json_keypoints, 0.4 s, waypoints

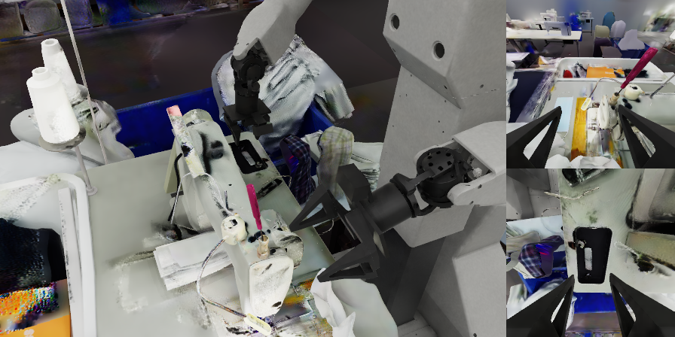R 333 -306 59, 1 0 -100, 100 6 1, 55. L 439 233 270, 93 -3 -37, -3 -100 3, 89. Camera 666 594 781, -27 -71 -65, -93 37 0
{"right": {"points": [331.6, -305.5, 179.0, 295.7, -308.2, 58.5, 370.8, -303.6, 59.5]}, "left": {"points": [327.9, 237.0, 314.8, 437.7, 178.2, 271.4, 440.5, 287.5, 268.2]}}

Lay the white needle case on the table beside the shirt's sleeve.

{"right": {"points": [325.9, -308.1, 141.9, 302.6, -311.0, 21.6, 351.6, -307.2, 22.1]}}
